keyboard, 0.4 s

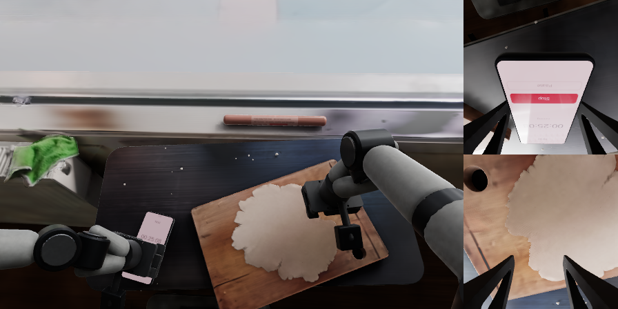R 169 661 187, -6 99 -11, -99 -7 -13, 55. L -233 713 106, 5 99 15, -97 1 26, 75. Camera 750, -4 89 45, 100 5 0

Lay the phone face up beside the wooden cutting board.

R> a61 r21 w8 k11 e22 j5 z15 L> d48 r38 w22 e21 x41
